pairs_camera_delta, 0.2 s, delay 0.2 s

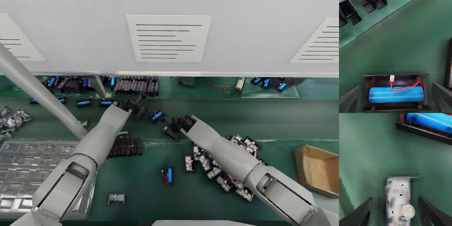R -4 97 951, -44 21 87, 50 -75 43, 55. L -167 -17 1009, 29 3 96, 82 50 -27, 89. Base. Head 0 60. Camera 878, 1 -49 -87

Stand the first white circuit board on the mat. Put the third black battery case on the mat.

R: position x=-1 y=-1 z=+5 rotation rx=+0.2 ry=+0.0 rz=+0.1 grip=+2 | L: position x=+1 y=+0 z=+3 rotation rx=+0.1 ry=+0.0 rz=+0.0 grip=+1 | base forward=+0 left=+0 turn_left=+0.0
